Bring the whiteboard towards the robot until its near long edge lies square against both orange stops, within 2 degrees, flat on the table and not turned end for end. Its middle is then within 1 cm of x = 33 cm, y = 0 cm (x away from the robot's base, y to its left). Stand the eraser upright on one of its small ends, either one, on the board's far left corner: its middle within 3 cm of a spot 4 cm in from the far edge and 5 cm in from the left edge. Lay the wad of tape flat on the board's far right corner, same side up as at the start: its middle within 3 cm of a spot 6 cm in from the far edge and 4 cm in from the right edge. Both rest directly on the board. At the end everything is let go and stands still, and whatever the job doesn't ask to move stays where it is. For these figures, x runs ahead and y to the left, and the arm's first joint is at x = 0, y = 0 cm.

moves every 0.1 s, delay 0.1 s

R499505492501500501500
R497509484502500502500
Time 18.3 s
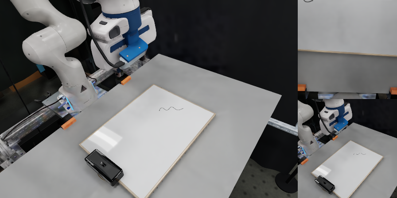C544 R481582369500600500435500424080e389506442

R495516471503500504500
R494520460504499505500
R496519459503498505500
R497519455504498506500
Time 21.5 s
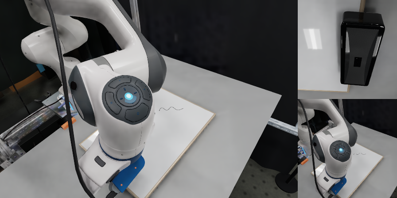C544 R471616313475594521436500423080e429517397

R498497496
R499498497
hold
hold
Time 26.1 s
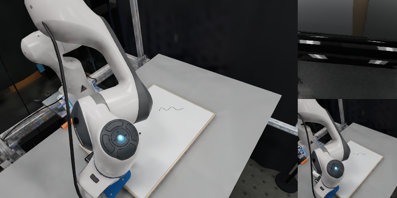C544 R458639320468591526437500423079e431520392

R501501500501500501490
R500501500501500501490
R500501499501500501490
R500501499500500501490
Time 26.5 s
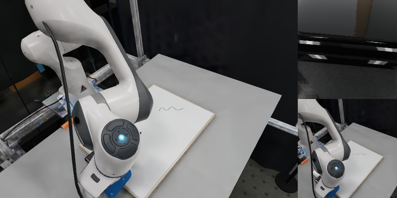C544 R458639320468591527437500423066e431520392

R500501498500500500490
R500501498500500500490
R500501498500500500490
R500501498500500500490
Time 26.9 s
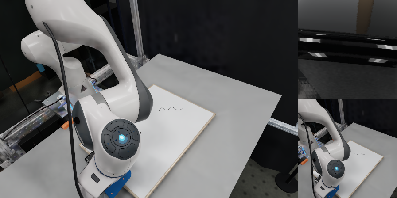C544 R458639320467591527437500423051e431520392

R500501498500500500490
R500501498500500500495
R500501498500500500495
R501490498500499498495
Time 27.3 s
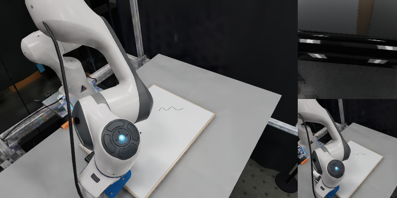C544 R458639320467591527437500423049e431520392

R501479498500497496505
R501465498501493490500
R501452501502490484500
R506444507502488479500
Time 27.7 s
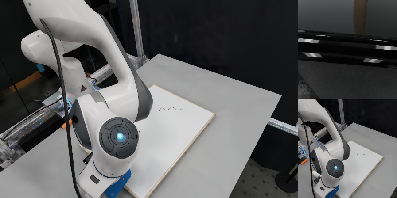C544 R458636318469592525441503419049e430519393

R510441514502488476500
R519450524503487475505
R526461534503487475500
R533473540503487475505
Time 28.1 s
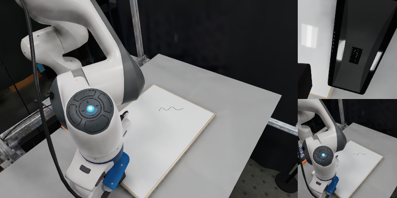C544 R462622318485596524456515412042e424514399

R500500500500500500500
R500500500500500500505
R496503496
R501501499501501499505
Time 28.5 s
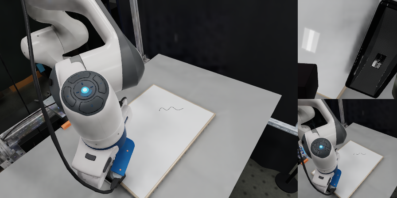C544 R466619322490596525463520409036e421512403

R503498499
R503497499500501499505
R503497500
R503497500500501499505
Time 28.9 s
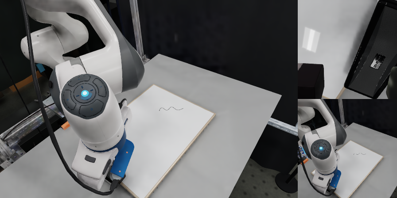C544 R465619321490596525463520409030e422512402

R503497500
R502498500500501499505
hold
R500499501500501499505
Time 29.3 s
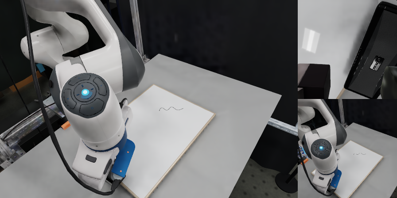C544 R466619321491596525463520409024e421512402

hold
R501499502500501499505
R501499502
R501499502500501499505
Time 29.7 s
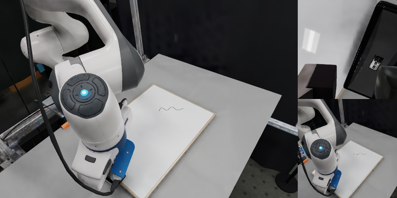C544 R466619321491596525463520409018e421512402

hold
R500499501500501500505
hold
R500499501500500500505
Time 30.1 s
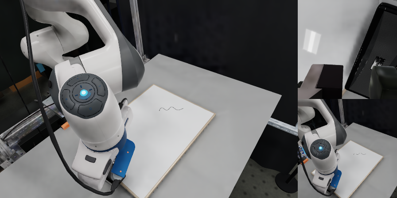C544 R466619321492596525463520409012e421512402

hold
R499499501500500500505
hold
R499499501500500500505
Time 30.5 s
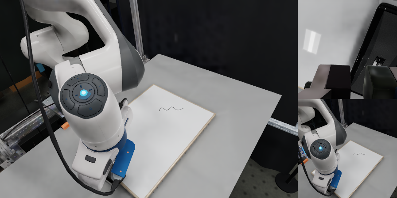C544 R466619321492596525463520409006e421512402

hold
R499500501500500500505
hold
R499500501500500500505
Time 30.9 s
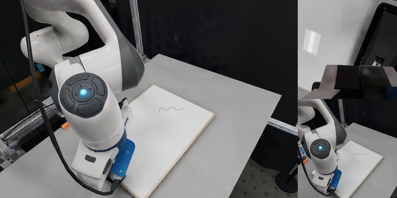C544 R466618321492597525463520409001e421512402

hold
hold
R501498494499505505540
R502496487497509510540
R502496486497508510540
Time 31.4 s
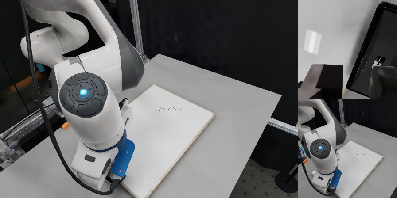C544 R466618321491596525460520411023e421512402

R504495481496507512540
R506497478496507513534
R507500476496507513518
R507503477496505512505
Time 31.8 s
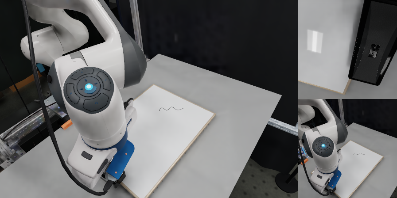C544 R466615319486596524450514415077e422512402

R506505478496504511500
R504505479497504511500
R504504479497504511500
R504503479497504511500
